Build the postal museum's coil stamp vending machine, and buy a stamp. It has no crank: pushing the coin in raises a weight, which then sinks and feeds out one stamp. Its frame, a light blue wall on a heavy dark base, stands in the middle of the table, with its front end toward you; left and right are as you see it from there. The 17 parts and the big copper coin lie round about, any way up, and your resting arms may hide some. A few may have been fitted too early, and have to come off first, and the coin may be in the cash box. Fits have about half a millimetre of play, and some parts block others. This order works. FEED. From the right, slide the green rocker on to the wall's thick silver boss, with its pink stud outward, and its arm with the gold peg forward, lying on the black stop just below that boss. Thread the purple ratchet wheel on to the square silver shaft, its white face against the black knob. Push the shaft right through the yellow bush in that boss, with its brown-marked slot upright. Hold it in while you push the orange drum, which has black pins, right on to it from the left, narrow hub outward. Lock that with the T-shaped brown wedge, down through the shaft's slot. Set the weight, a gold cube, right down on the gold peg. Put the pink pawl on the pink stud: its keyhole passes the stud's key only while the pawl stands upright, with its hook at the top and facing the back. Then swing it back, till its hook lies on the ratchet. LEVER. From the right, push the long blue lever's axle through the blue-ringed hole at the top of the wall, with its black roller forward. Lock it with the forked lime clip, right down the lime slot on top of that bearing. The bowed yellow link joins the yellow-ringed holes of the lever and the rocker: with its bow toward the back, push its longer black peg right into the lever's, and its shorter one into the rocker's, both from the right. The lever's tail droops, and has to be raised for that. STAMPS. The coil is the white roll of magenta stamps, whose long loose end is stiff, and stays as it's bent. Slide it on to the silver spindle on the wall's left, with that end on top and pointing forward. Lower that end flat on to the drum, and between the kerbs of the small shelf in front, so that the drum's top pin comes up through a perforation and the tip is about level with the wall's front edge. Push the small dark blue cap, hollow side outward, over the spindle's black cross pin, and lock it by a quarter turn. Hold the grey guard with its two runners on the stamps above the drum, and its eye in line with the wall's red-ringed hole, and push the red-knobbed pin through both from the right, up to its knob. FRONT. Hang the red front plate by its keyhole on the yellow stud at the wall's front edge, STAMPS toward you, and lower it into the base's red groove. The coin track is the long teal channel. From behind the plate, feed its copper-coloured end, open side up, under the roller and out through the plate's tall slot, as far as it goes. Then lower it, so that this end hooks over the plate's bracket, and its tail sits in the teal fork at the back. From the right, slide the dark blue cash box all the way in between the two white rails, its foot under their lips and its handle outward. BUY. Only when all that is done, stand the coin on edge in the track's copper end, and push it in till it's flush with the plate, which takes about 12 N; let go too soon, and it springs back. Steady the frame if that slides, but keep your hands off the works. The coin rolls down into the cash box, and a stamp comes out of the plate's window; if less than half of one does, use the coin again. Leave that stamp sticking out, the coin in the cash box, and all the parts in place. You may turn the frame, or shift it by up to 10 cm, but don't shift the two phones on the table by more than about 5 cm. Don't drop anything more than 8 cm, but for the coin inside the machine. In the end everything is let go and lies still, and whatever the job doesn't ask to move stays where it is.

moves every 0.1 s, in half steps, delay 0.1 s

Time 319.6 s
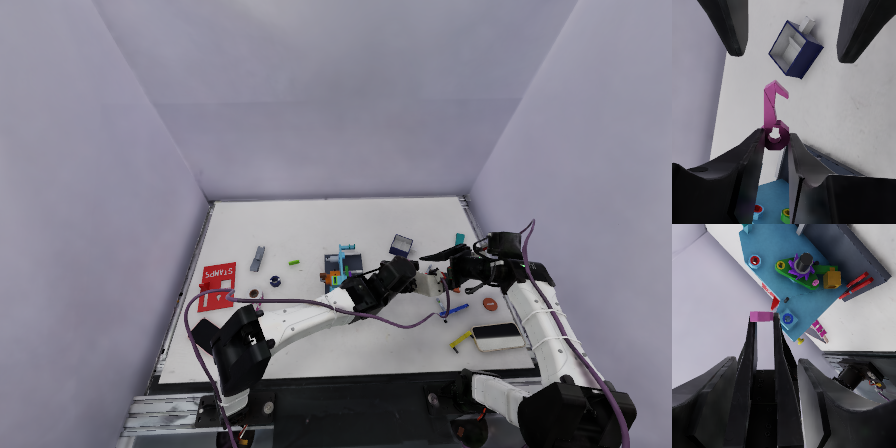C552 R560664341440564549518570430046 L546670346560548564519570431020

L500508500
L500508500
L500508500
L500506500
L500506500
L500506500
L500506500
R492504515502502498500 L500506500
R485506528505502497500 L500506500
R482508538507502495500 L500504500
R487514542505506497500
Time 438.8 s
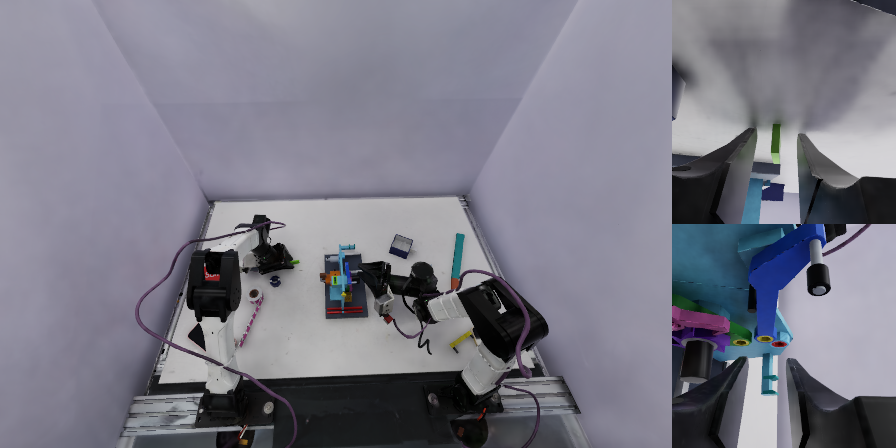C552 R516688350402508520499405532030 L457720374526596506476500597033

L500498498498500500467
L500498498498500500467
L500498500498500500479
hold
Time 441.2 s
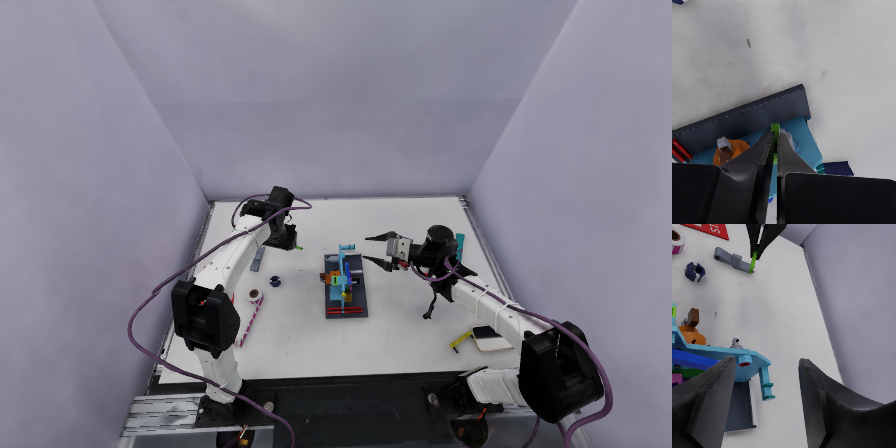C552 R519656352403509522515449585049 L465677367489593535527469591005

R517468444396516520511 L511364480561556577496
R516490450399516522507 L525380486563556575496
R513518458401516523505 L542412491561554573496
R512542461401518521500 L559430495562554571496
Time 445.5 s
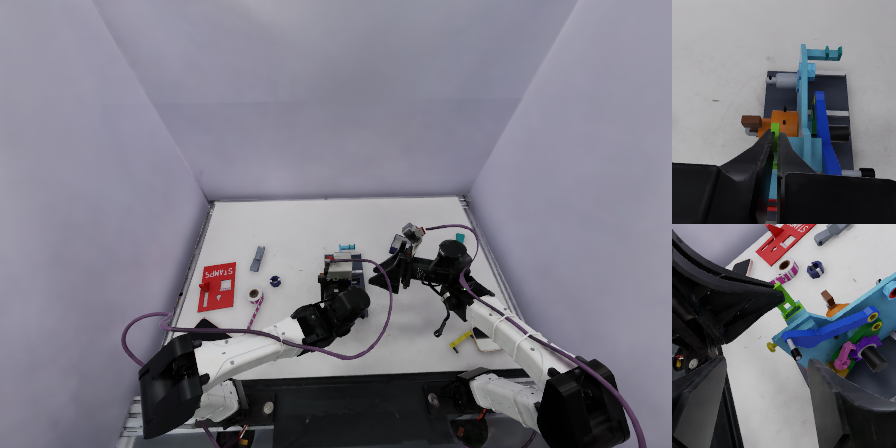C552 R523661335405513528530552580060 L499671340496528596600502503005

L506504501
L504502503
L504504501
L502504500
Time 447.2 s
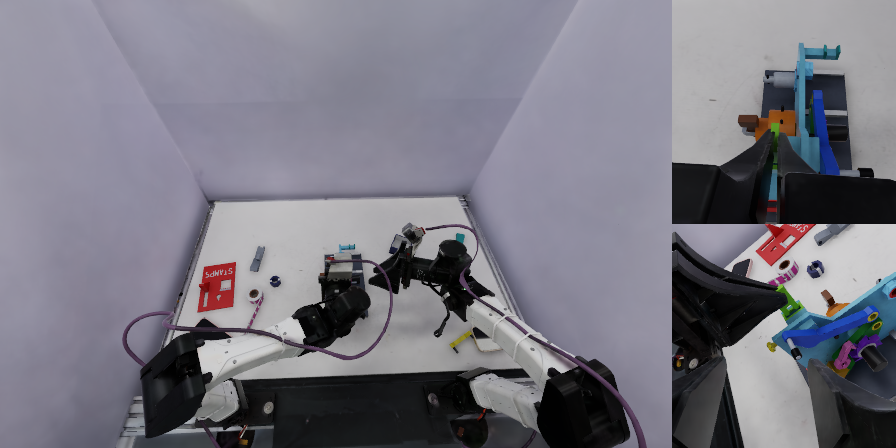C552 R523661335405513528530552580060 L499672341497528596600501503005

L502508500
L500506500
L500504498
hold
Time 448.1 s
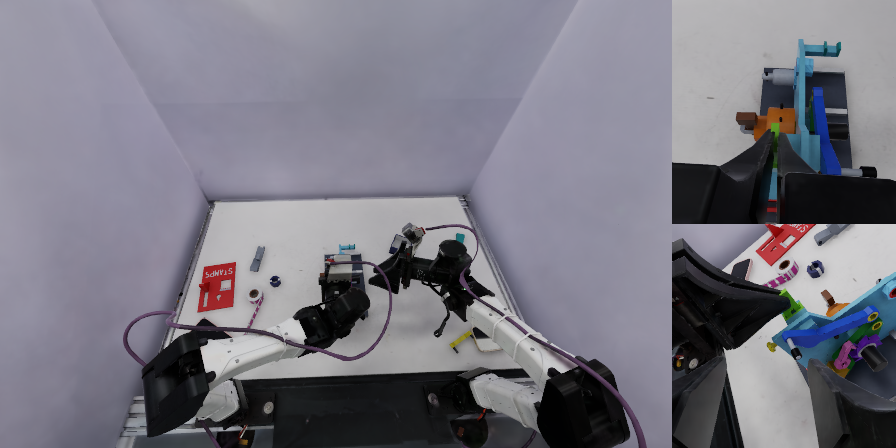C552 R523661335405513528530552580060 L499674341497528596600501503005

L500518500
L500514500
L502514500
L502512500
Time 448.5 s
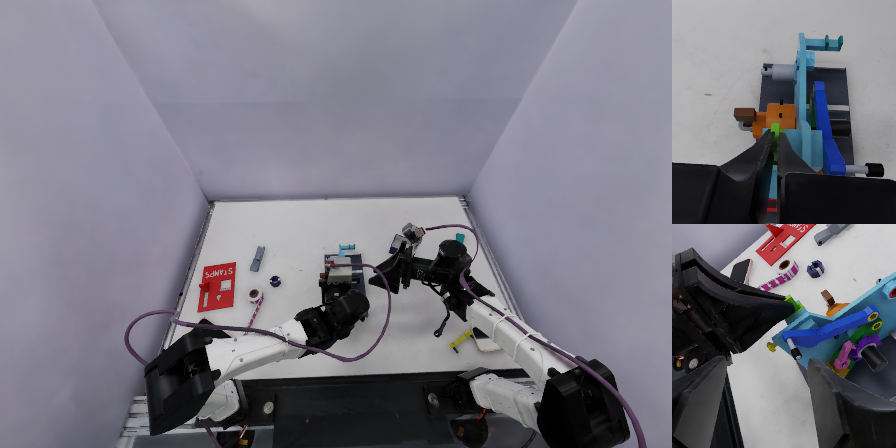C552 R523661335405513528530552580060 L499677340497528596600501503005

L500508500
L500506500
L500506498
L500506498
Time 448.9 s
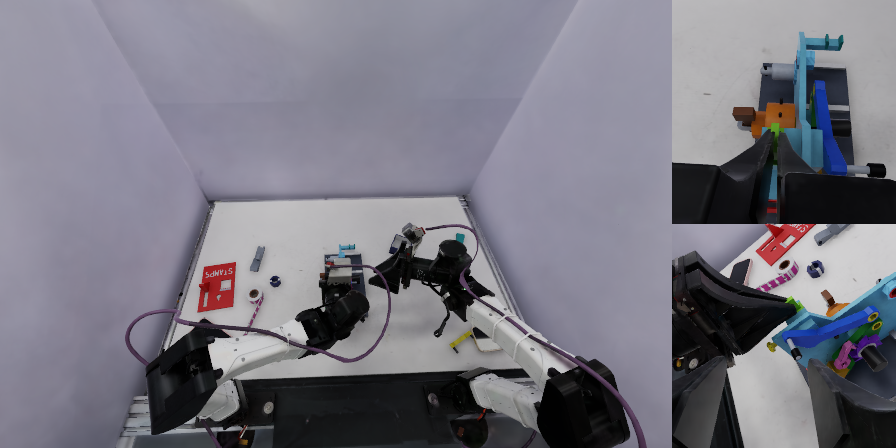C552 R523661335405513528530552580060 L499677341497527596600500503005

L500506498
L500506498
L500506500
L500506500
L500506500
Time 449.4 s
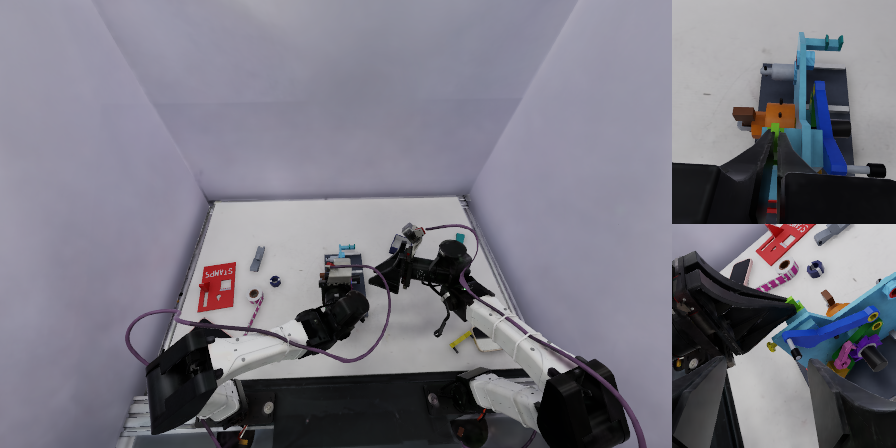C552 R523661335405513528530552580060 L499677341497527596600500504005

L500506500
L500504500
L500502500
L498500502500500500496
L498502502500500500514
L498502502500500500514
L498502502498500500513
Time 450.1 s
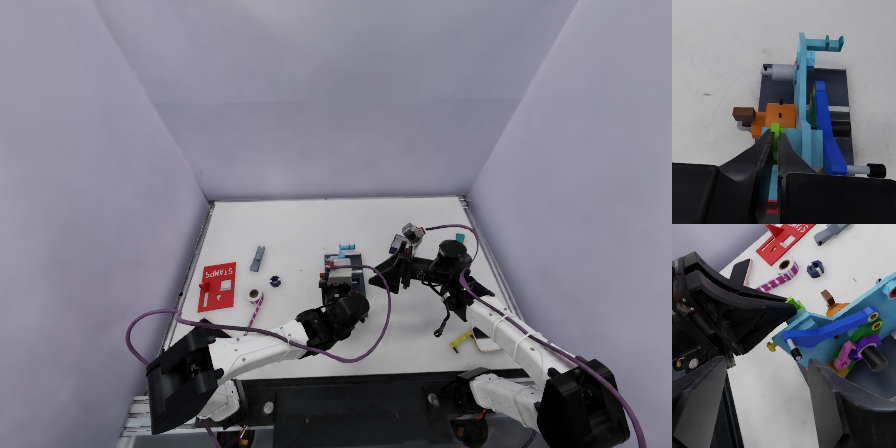C552 R523661335405513528530552580060 L500677341496526596600500504011

hold
L496500501
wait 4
L496498487497500504500
L494498475499498506500
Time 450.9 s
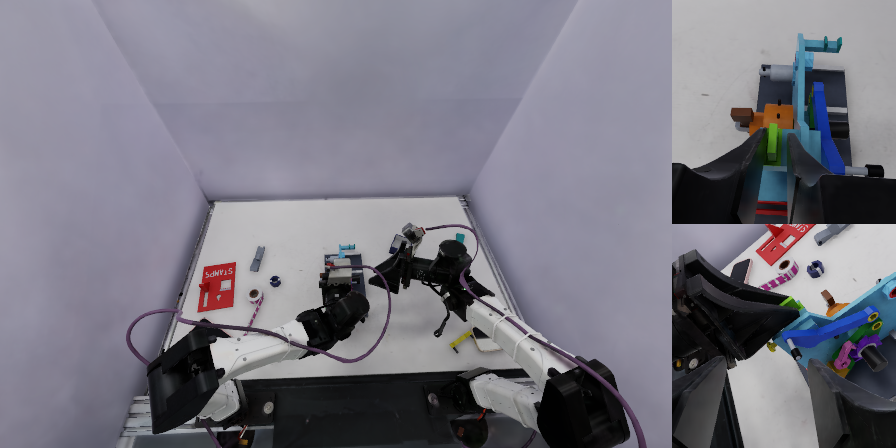C552 R523661335405513528530552580060 L500677341496526596600499504018

L494492461499498506500
L496488449
L499484445500500502500
L502480448
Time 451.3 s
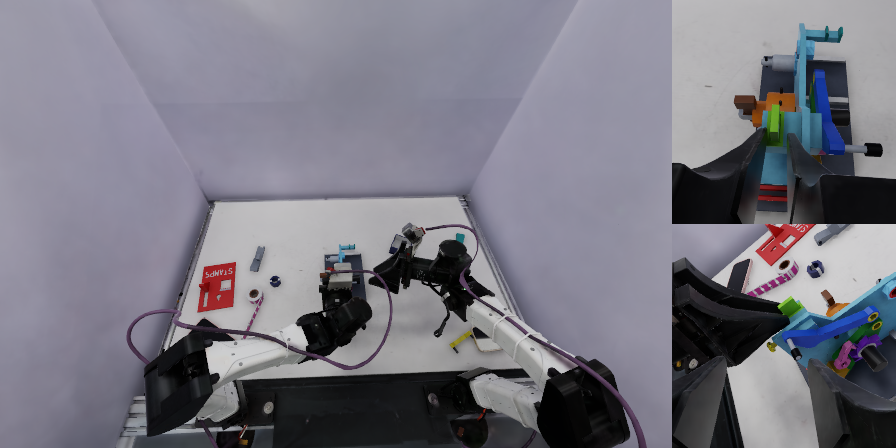C552 R523661335405513528530552580060 L500678336497528596600501503018

L499472467505498495500
L501462484508496489500
L500454500512492488500
L499452504512492486500
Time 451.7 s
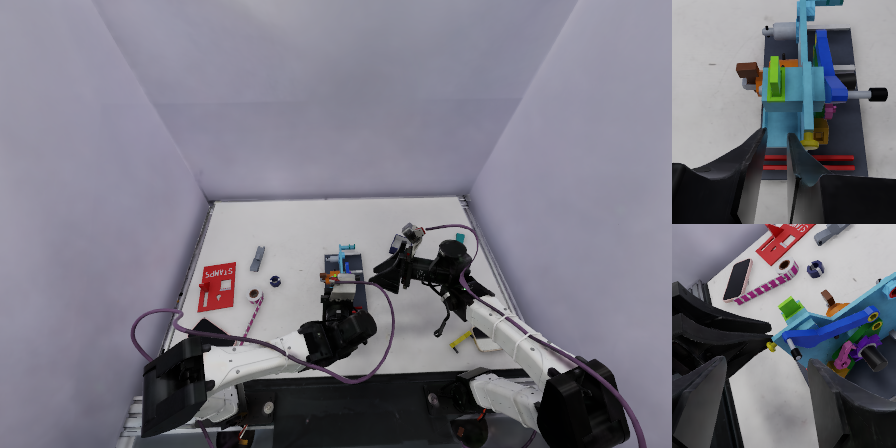C552 R523661335405513528530552580060 L500681330498533594600506500018

L503454505514492488500
L505452507514494486500
L505454505514494488500
L505462505512496490500
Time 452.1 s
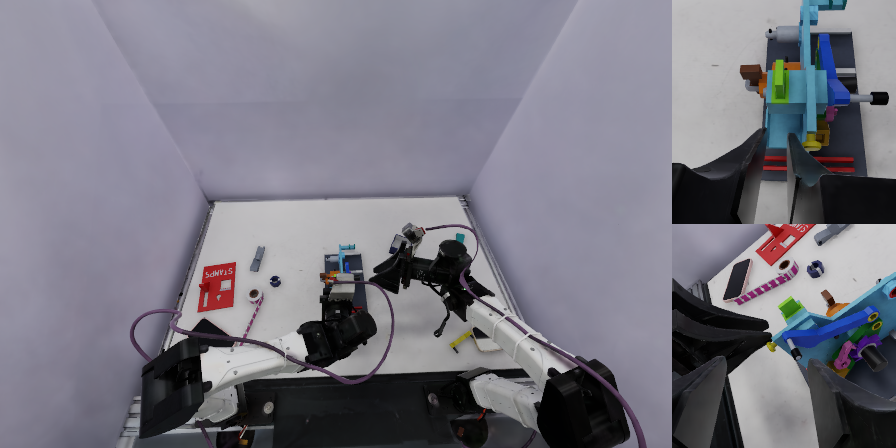C552 R523661335405513528530552580060 L499679330497531595600505502018

L505474505507496493500
L504490503
hold
L500506500
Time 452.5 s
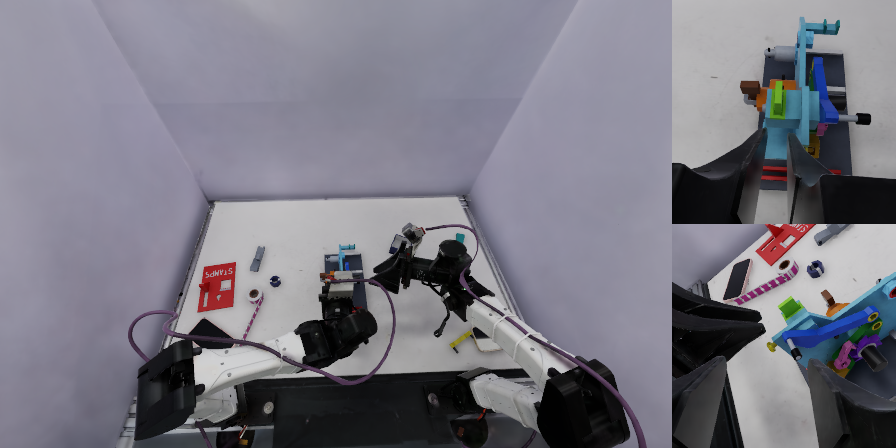C552 R523661335405513528530552580060 L500674330496527596600500504018

L502508500
L502508500
L502508500
L502508500
L502508500
L502508500
L502508500
L502508500
L500506498
L500504498
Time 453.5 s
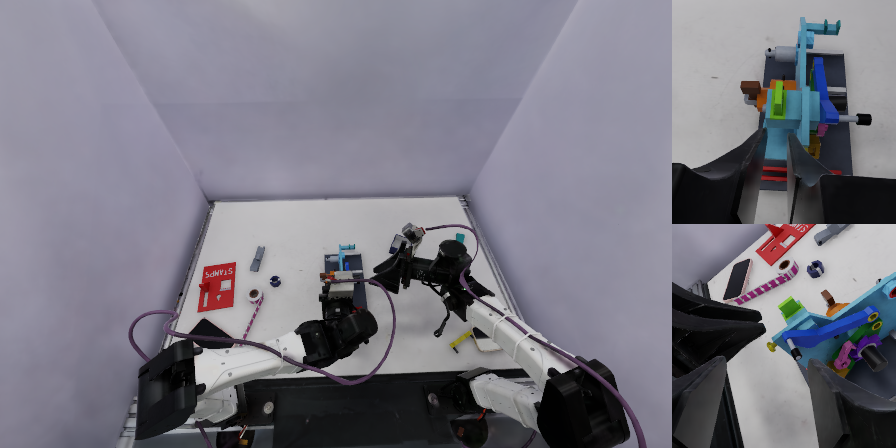C552 R523661335405513528530552580060 L500674331496527596600500504018

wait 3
R521528518481516493495
R545556538462532486495
R579584553443550479492
R601600563431562473495
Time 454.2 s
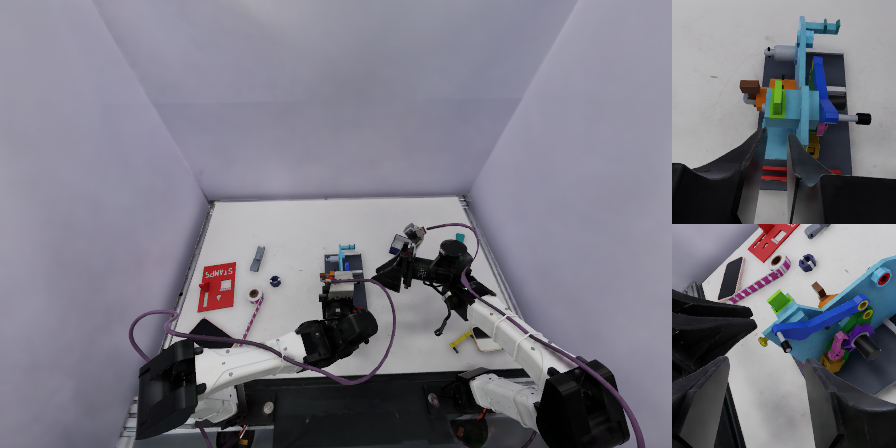C552 R527665337407518533537557573055 L500674330496527596600500504018

R617606553426568472491
R625602540424570472494
R631598517421570473491
R636596499419568473495
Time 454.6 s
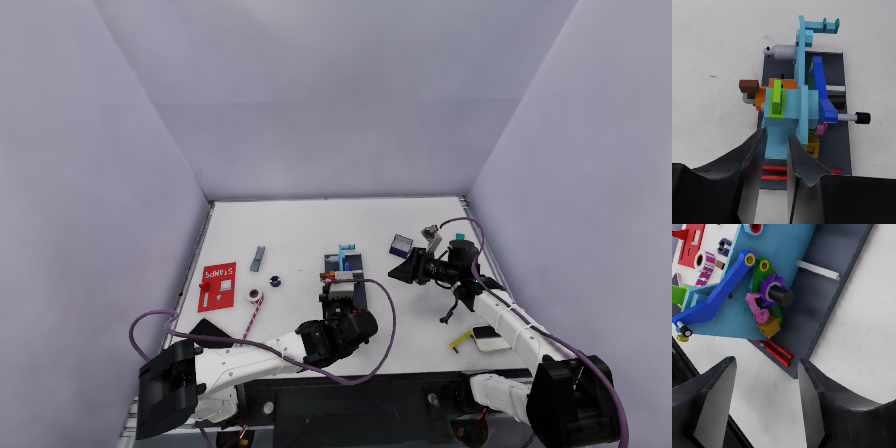C552 R544680346426545551565568534046 L500674330496527596600500504018

R636592473417566475492
R633588452415566476495
R627578425412564478500
R622568406410562478500
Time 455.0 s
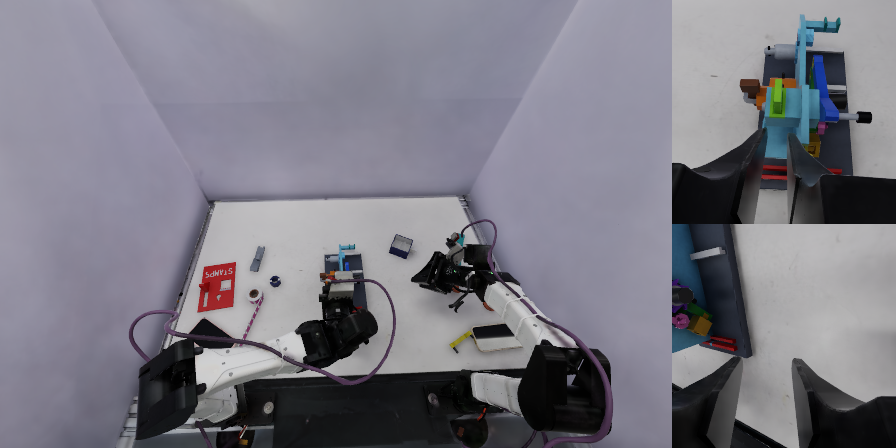C552 R566694344451572550576563483037 L500675330496527596600501504018

R611554386408558479500
R604542371406556481500
R588528354405552485500
R578514344405550489500
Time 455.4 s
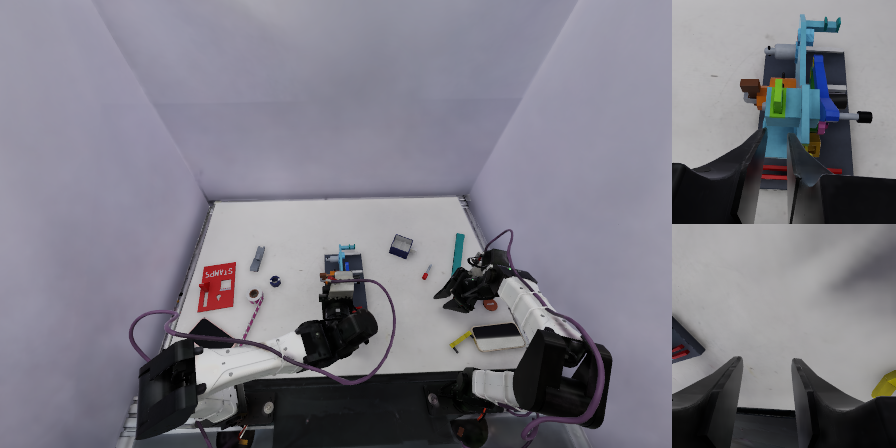C552 R584703330472592527570539440037 L500675330496527596600501504018

R559504360416544493500
R546498378426538494500
R520512410447524500500
R501526433461516502500
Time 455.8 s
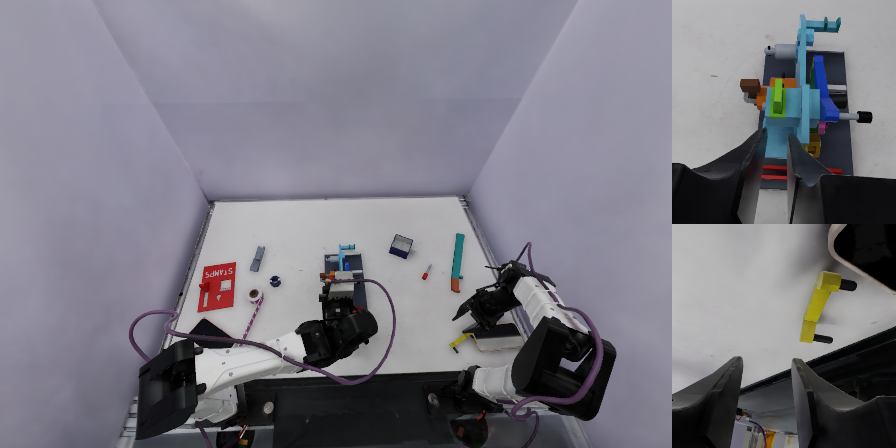C552 R594705313478598499554511417037 L500675330496527596600501504018

R491522456475508502500
R489516466481506503500
R495506479488504502500
R496502485490504500500
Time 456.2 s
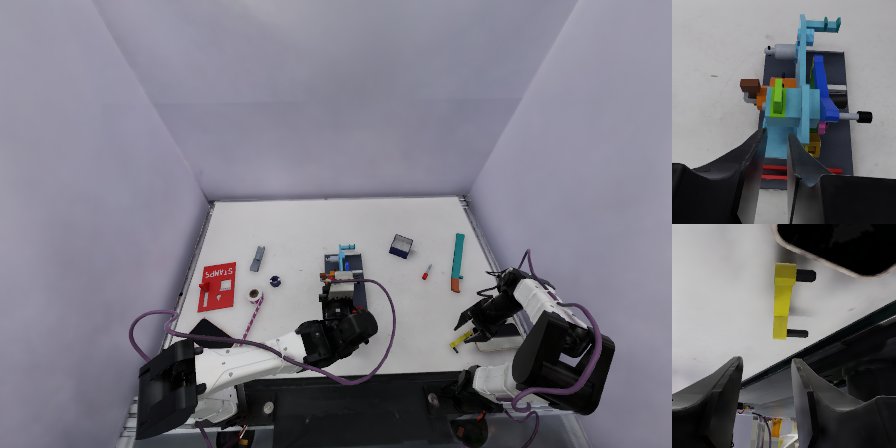C552 R594708308477597491551504414037 L500675330496527596600501504018

R494502485489504502500
R495502483489504502500
R494502485489504502500
R494500485491502503500
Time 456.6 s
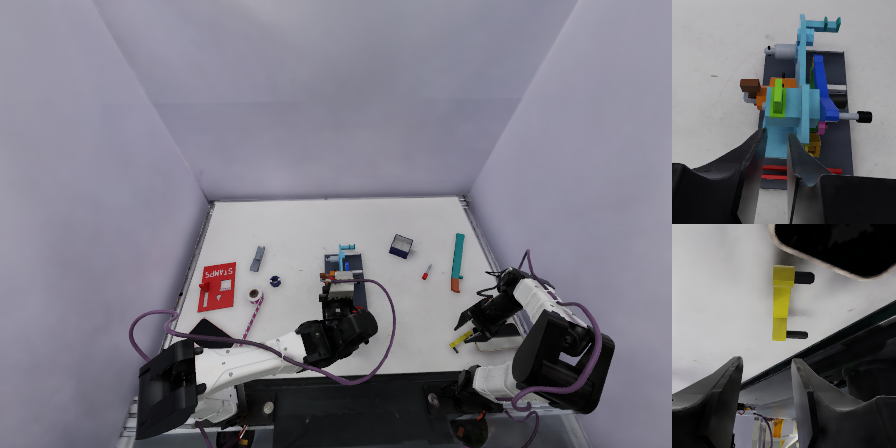C552 R594708308478597490551502414037 L500675330496527596600501504018

R496498487494502501500
R495498491
R497498493
hold
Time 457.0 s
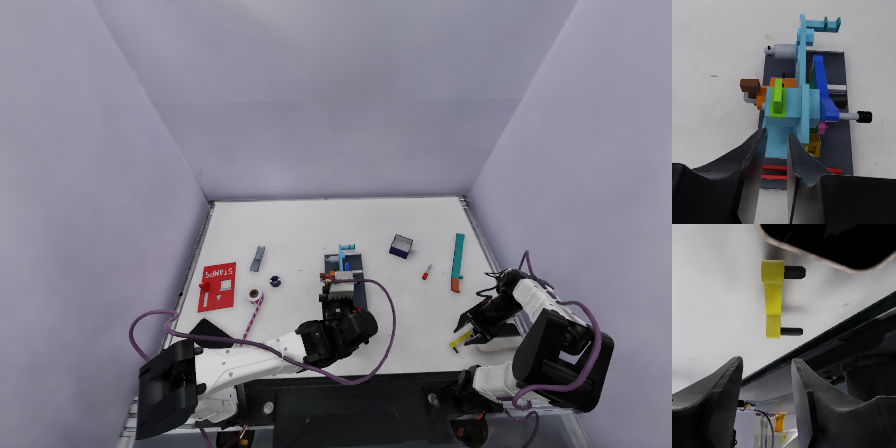C552 R593709306477596487550500413037 L500675330496527596600501504018

hold
hold
hold
R501518504504498499500
R501534504507498497500
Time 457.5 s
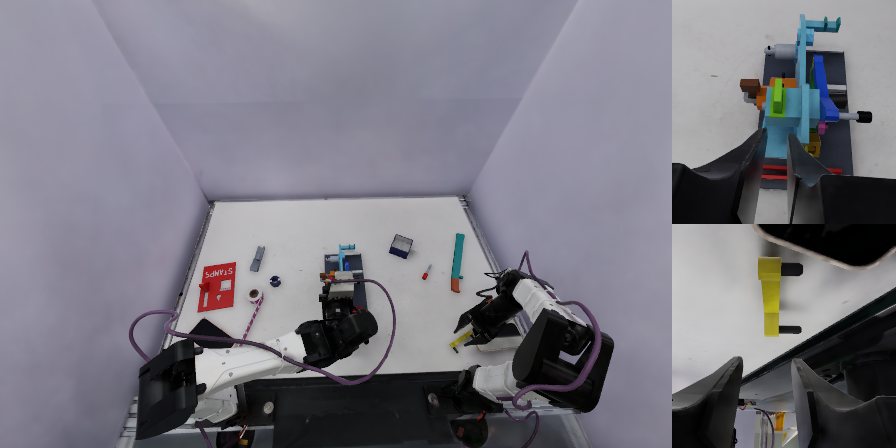C552 R593709306477596486549499413037 L500675330496527596600501504018

R503542507509498495500
R506542513511498494500
R507538517511498494500
R507534517509498495500
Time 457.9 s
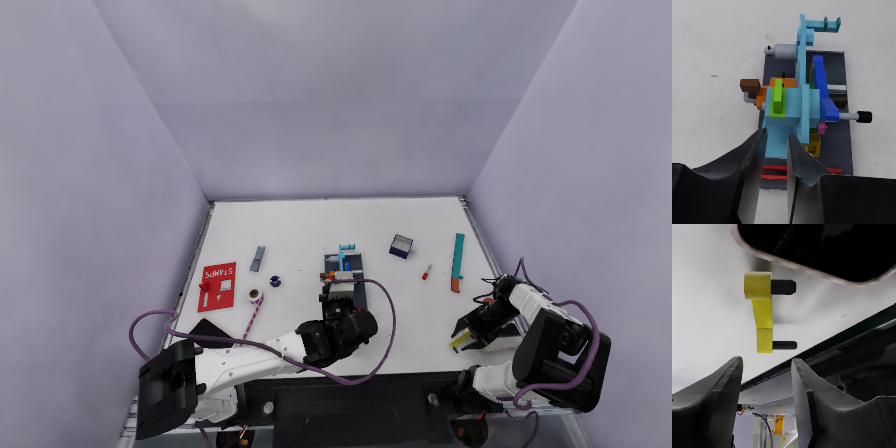C552 R592713304477596486549500413037 L500675330496527596600501504018

R505528517507498495500
R504524513
R500522510505498497500
R499522506502500498500
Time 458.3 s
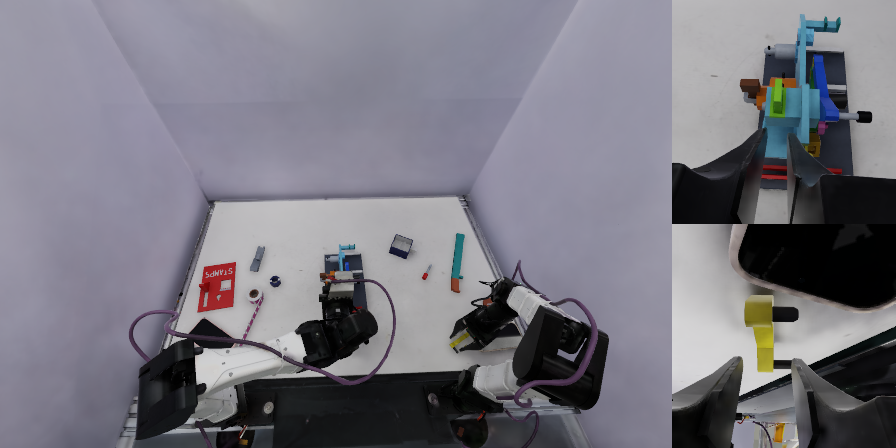C552 R592717304478597488549500413037 L500675330496527596600501504018

R497522506
R499518508
R500514510
R502510512
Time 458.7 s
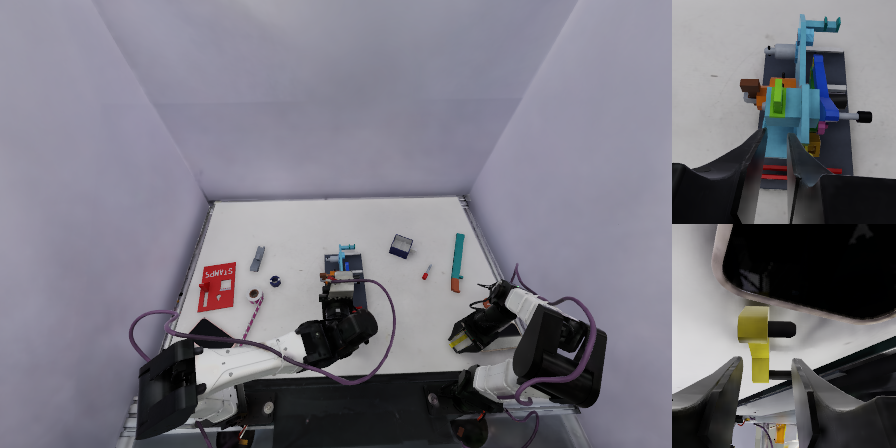C552 R592719303478597487548500413037 L500675330496527596600501504018

R502508511
R500506510
R501506508
R501506508
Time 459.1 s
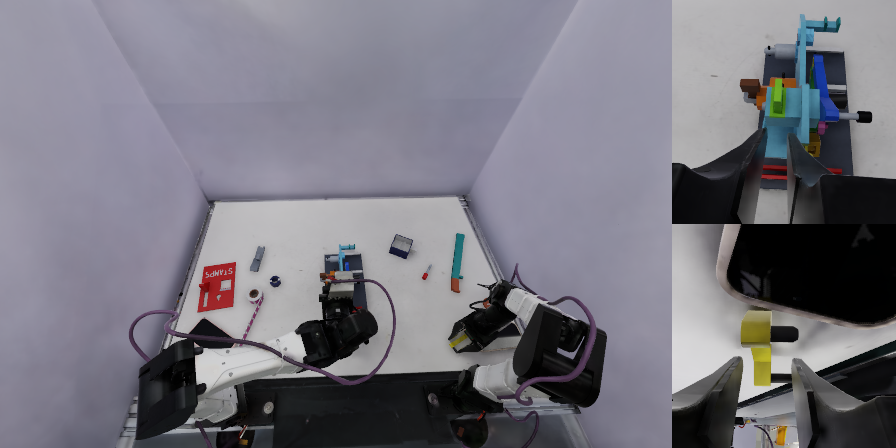C552 R592719304478597488548500412037 L500675330496527596600501504018

R499504506
R499502504
hold
hold
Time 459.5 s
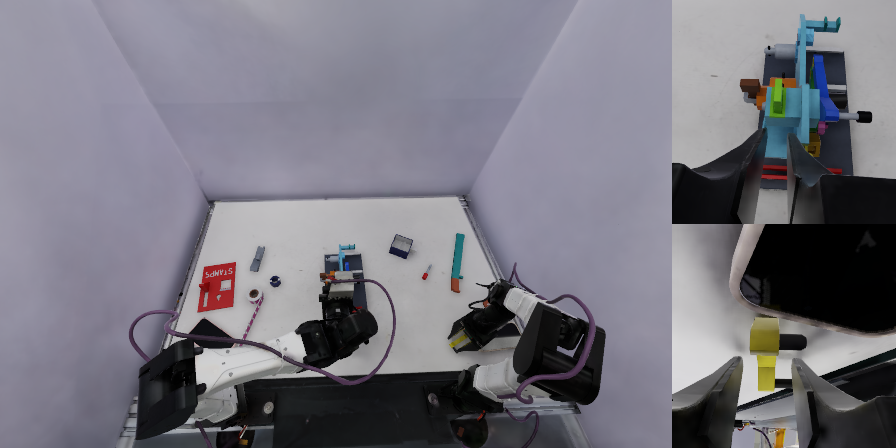C552 R592720305479597489549501413037 L500675330496527596600501504018

hold
R500500500500500502463
R500500500500500502463
R500500500500500502477
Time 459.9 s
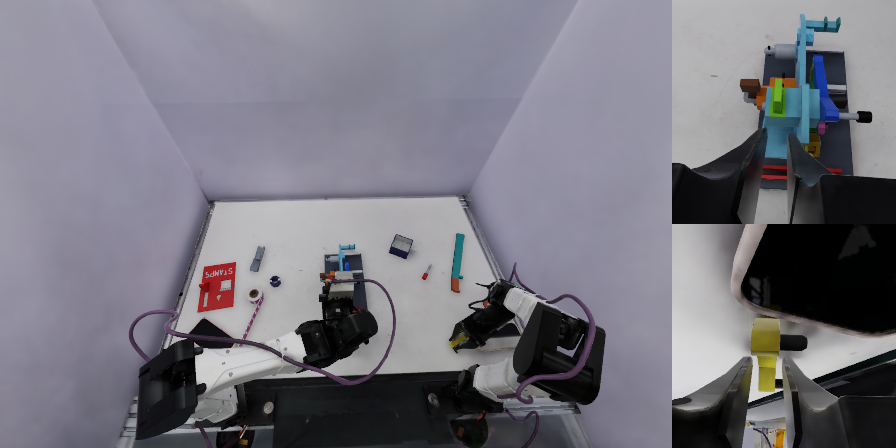C552 R592720305479597489549501413018 L500675330496527596600501504018

R500498500500500502490
R500498500500500502490
R500500500500500502490
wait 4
R493478491495498503490 L498500489498502502500
R489456482491498505490 L494500477495502503500
R489432494499492506490 L472492483489502502500
R495414517512486504490 L452484498486500502500
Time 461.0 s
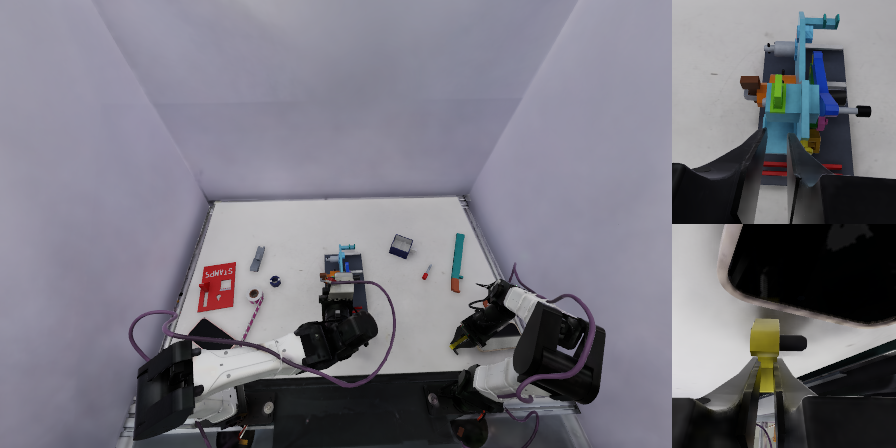C552 R591718303477596486549499413011 L500674329497528596600501503018

R490406547530466505490 L416470519480496499500
R478404561541448507490 L392464531476494496500
R460400571551430510490 L366462527474494496500
R451396575557422509490 L357460518473496494500
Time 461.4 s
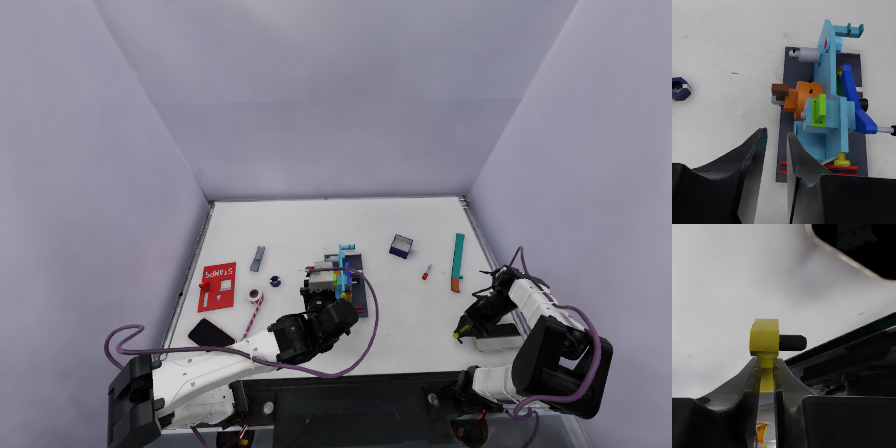C552 R591706310478598495561509422011 L487668331495535594600495507018

R444390574561418510490 L354464499474502496500
R436388569563416510490 L354472487474506498500
R430386560563414510490 L360472476480510501500
R423384550565414510490 L367472471483514505500
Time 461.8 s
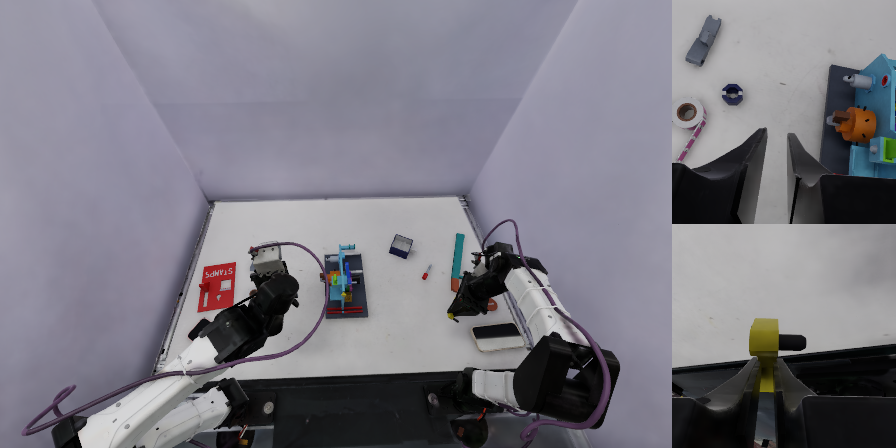C552 R583692322474596512585529456011 L461658333492542591598487515018

R420382544567414509490 L373464472490514513500
R417380539569414509490 L378456476495514517500
R413382535572414507490 L385444482500512522500
R410384530574412508490 L391430487506510525500
